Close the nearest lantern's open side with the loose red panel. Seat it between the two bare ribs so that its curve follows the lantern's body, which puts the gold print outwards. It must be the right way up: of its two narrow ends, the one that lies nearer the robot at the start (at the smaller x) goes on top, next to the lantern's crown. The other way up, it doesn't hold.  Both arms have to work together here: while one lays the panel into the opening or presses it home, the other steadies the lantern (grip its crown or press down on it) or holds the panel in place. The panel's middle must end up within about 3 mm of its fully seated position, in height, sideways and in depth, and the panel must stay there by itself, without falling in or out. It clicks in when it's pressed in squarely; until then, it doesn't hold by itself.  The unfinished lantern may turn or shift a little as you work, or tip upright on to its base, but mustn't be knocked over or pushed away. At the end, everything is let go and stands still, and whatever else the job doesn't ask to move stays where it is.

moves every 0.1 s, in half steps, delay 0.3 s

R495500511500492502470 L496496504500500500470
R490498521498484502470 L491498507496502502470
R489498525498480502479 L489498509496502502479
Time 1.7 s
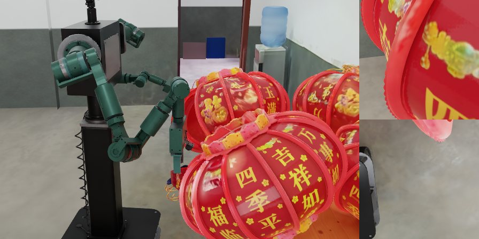C520 R499666584500600498488498401080e458642567 L522666812593536488487501401080e382645831

R491500525500482504490e506484481 L489498507498502502490
R491500525500482504500e507480475 L491498507
R490498521498480502500 L493498507496500500500
R490498523498482502500 L493498507e496484533
R492498523498482504500 L491498507496502502500e498484538
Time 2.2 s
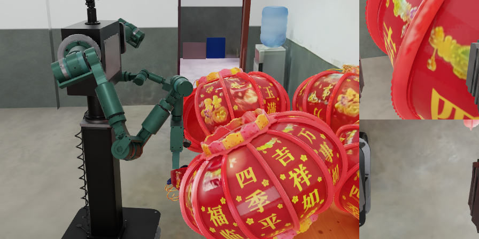C520 R496666590496600497504497400052e460640567 L521663814592536486485500401051e382643837

R491498525498482504500e512478485 L495498507
R489498525500482502500e511474477 L499498506
R489498523498480502500 L499496506496502502500
R490498523498482504500 L499498506e504488532
R490498523500482504500e515480492 L501498506
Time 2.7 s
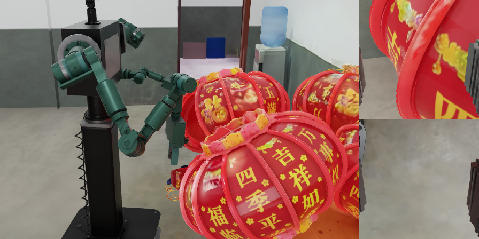C520 R494666596494600495520497402051e463637566 L521661816592535484484498401050e382641843

R491498527500480504500e517476488 L502496504498502502500
R490498523498480502500 L504496504
R490498523498482502500 L502498504496500500500
R489498525500482504500e518480498 L504496504
R489498527500480504500e519474494 L506496503496502502500e516490534
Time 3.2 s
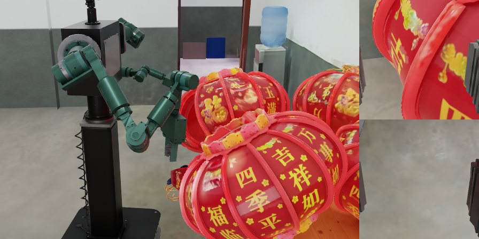C520 R491665603491599492538496407051e467632565 L522659818592536482482496402050e385639850

R491498525498480504500 L507496505e519488540
R490498523498482502500 L504496504
R489498525500482502500e517482504 L504496504498502502500
R489500525500482504500e518476500 L506496503
R489500525498480504500 L506498503496502502500
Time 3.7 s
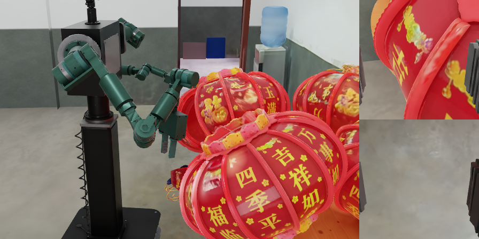C520 R488665610489599490553497415051e471629567 L525656820592535480481494402050e389638857

R489498525500482504500 L506498503
R491498525500482504500 L507496505
R491498525500480504500e519478510 L507496505496500502500
R489498527500480504500e521474510 L507496505e515484530
R489500523498482504500 L506498503496502500500e513484531
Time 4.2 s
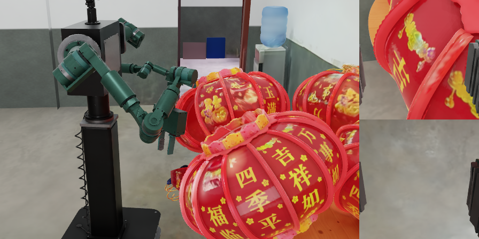C520 R486664616488598487567499426051e476626571 L527654821591535478479492402050e393637862

R489500525498482502500 L506496503
R489500527500480502500 L507496505
R489500529500480504500e518482520 L506496503498502502500
R491500525498482504500e520478516 L506498503
R495500525498482502500 L507498505496500502500
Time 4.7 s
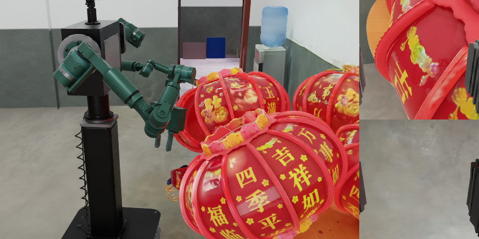C520 R483664622487598484578500437051e479623576 L530651822591534476478490403050e397634868

R495504527498480502500 L507496505e515482527
R493506529498480504500 L507496505496502502500e517480530
R495504525498484502500 L504498504
R499508524498484500500e512486521 L504498504
R501512526498480500500e513486523 L506498503498500502500
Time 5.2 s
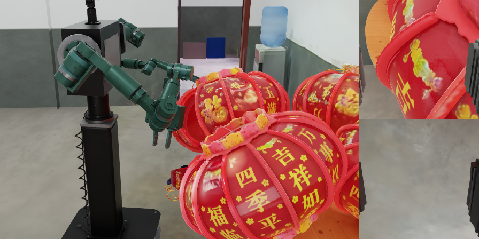C520 R481665628487597480588502452051e483620582 L533648823591533474477488403050e401632873

R503510526498480500500 L507496505496502502500
R501510524498482502500 L507498505e513480523
R503512524498482502500 L507498505
R503512526496482500500 L506498503498502502500
R503514526496482498500 L506498503
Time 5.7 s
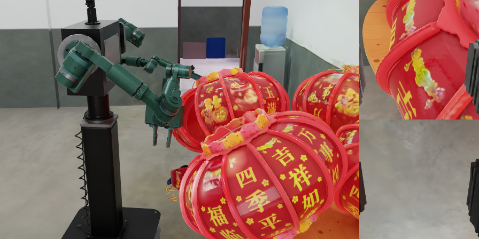C520 R482667634490596475594501467051e485618590 L535646824590533472476486404050e405629878

R503514526498482500500 L507498505496500502500
R502508516498490500500 L502502504
R502508516498490500500 L502502502
R502512522498484500500 L504500502496502502500e510482517
R503514526498482500500 L506498503e512476521
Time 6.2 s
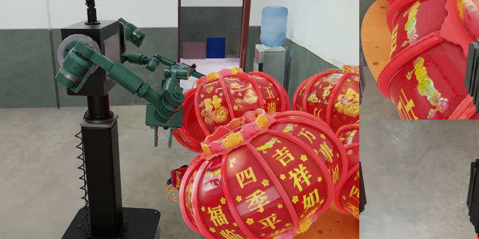C520 R483670640494595470598501482051e487618597 L537644826590534471474485405050e409625882

R503514526496482500500 L506498503
R500508516498490500500
R500508516500490500500 L502504500496502502500
R502512522498482500500 L504502500
R503514526496480500500 L506498499
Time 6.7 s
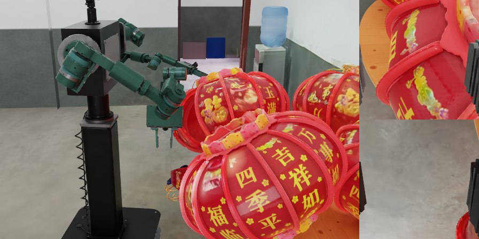C520 R484673645498594466600501495051e487617604 L540642826589533469473483405050e412622886

R505514526496482500500 L506498499496502500500
R502508516500490500500
R500508516500490500500 L502504500e509486511
R502512522496484500500 L506502495496500502500e516484514
R503514528496482500500 L507500493
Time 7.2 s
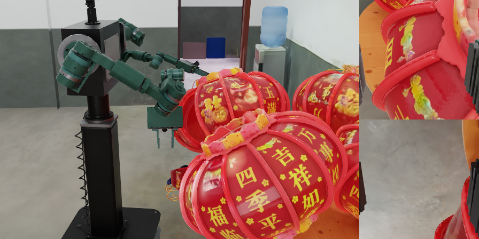C520 R486676651503593464599500510051e487616611 L542640826589532466471481406050e415620888

R503512526498482500500 L505502493496502504500
R500508516500488502500 L502504496
R500508516498488502500 L502504496
R502512522496484500500 L503502494496502502500
R503514528498482500500 L507500491
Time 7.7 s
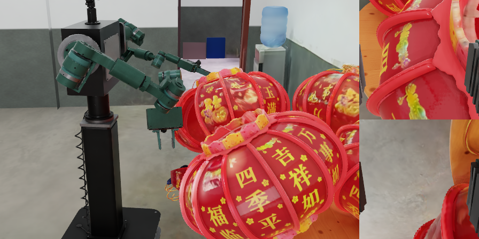C520 R487679655508592461597501523051e486615617 L544638824588532465470479407050e418617890

R503514528498482500500 L507502491496502500500
R500508516498490500500 L502504496
R500508516498490500500 L502504496496502502500
R502512522498484500500 L505502491
R503514528498480500500 L507500491496502502500
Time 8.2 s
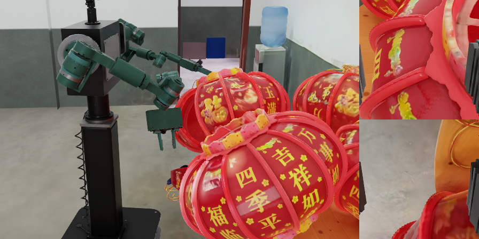C520 R488682661513591460593502536051e485614623 L546637822587531462468477408050e422617891

R503514528496480500500 L507500491
R500508516498490500500 L502504496
R500508518498490500500 L502504496496502502500
R503514524498484502500 L505502491494502503500e513488507
R501514528498482502500 L507502491
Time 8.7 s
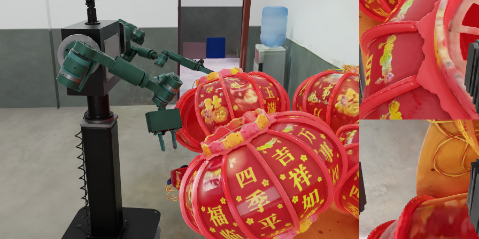C520 R489685666519589459588504548051e484614628 L548635820586530460467475409050e425616892

R501514524498482500500 L505502491496502502500
R500508516498488500500e487512513 L501504494
R500508514498490500500e487512511 L502504496
R500512518498488500500 L503504494498502502500
R500512520498488502500 L505502493
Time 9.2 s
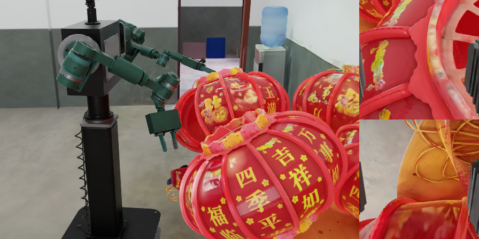C520 R491688671525588460580505560051e481614634 L550634818585529457465472411050e428614893

R500510518498488502500 L504504496496502502500
R498508518498488500500 L504504496
R498508516500490500500 L502504496
R497506510500494502500 L500504496
R498504504 L502506496496500502500
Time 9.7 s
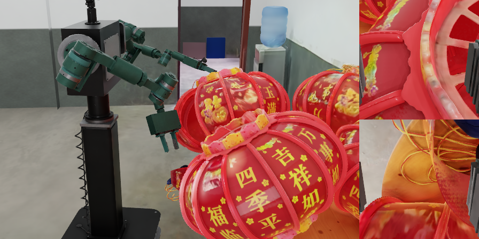C520 R492690674528587460574507567051e479614637 L551633817585529455463470412050e431613893

R496502504e494512499 L503504494
R496500502e494514497 L503502494496502502500
R496502500 L503504494
R496502502 L504504496496500502500
L504504496
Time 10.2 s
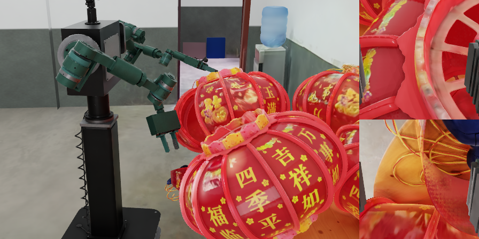C520 R492690676530587460571507570051e478615639 L552632815584528454463469413050e433614893

L502506498498502502500
L500506496e505490506
L500506496
L502506498498500500500
L502506498
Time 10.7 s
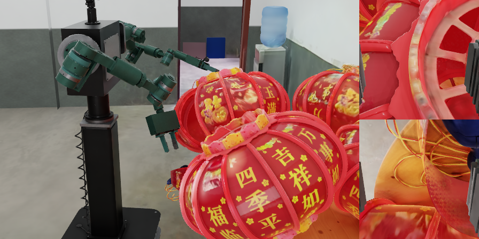C520 R492691677529587461571508570051e478616639 L554631814583528452462467414050e435613894

L500506498
Re494512497 L500506498498500502500e504490504
Re494514497 L500506498e506490503
L500506496498502502500
L502506496
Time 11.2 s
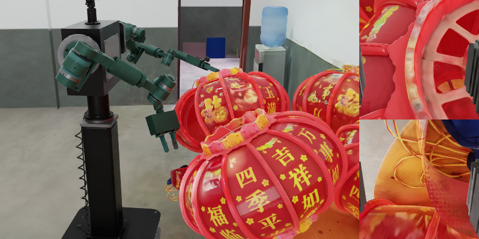C520 R492691677530587461571507570051e478616639 L554631813583527452461466414050e436613894

L502506498
L500504498
L500506498
L500506498
L498508500
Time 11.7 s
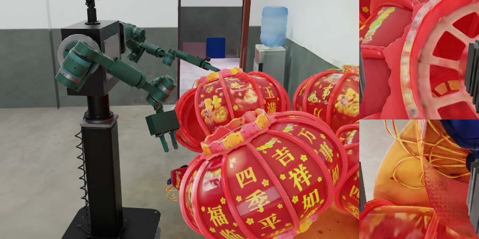C520 R492691677530587461571507570051e477617638 L555630812583526451460466415050e438611894

L498508502
L498508500
L498508500
L498506500
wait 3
L508508495498502500500
L515516490
L517518488
L515518486
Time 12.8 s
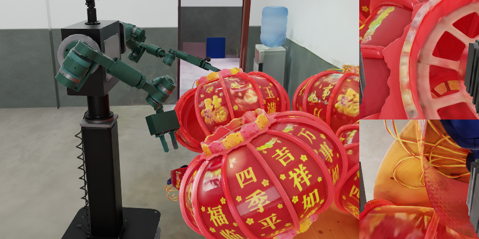C520 R492691677530587461571507570051e477618638 L556632811582527450460465415050e439612894

L511510491
L509510493500500500491
L511512493500500500491
L513512491500500500495
L511512491
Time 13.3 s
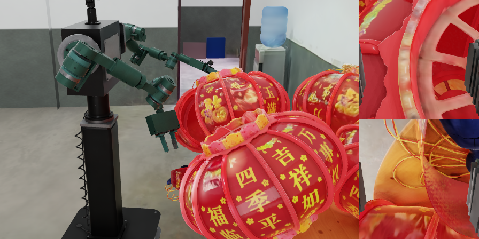C520 R492691677530587461571507570051e477618638 L559636809582527450460464416045e442616891

L509512493
L509510493
L508506495
L508506495500500500491
L508506495500500500491
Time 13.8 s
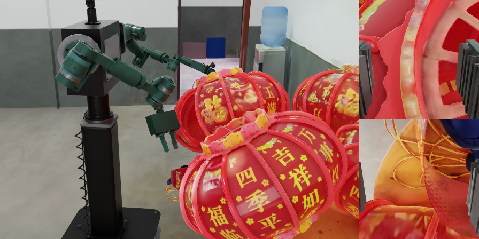C520 R492691677530587461571507570051e477618638 L562639807582527450460464416041e445619890

L506506495
L506506495
L506506495
L506506495
L506506495
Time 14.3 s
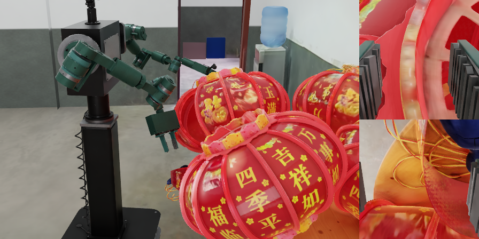C520 R492691677530587461571507570051e477618638 L564640806582527450460464416033e447621888

L506506495
L506506495
L506506495
L506506495
L506506495
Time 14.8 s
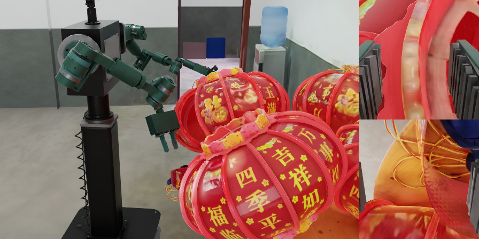C520 R492691677530587461571507570051e477618638 L565642805582527450461464416033e448622887

L504504498
L500500500500500500467
L500500500500500500467
L500500500500500500477
L500500498500500498487
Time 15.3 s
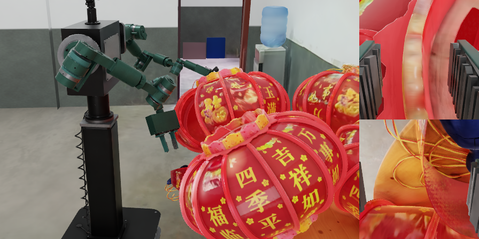C520 R492691677530587461571507570051e477618638 L566643804582527450461464416023e449624886

L500500498500502498487
L500500500502502500487
hold
hold
hold
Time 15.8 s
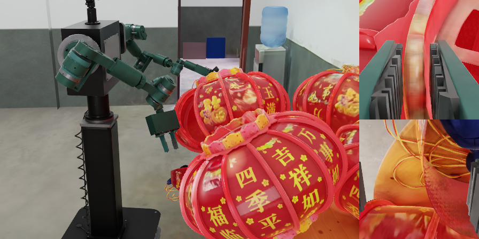C520 R492691677530587461571507570051e477618638 L566643804582526449460463416014e449624886

hold
R506510495 L504500500500502500490
R509520491 L508498499500504500490
R511524489 L510500499500506500490
R511524489 L510502499
R511522487 L510500499500504500490
R511524487 L510498499500506500490
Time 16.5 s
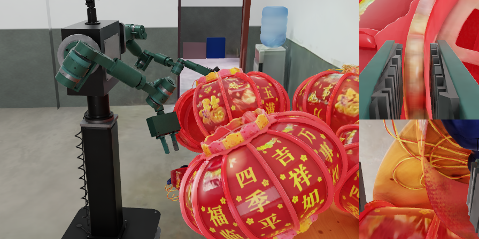C520 R493694675529587461571508570051e477619637 L568643804581527447458463417014e450622886

R511524489502500500500 L508500499500506500490
R509522489502500500488e494518485 L510500499500506500490
R509522489500500500488e492518487 L512500499500506500490
R507522491500500500494 L510498499500506500490
R507518491 L508500499
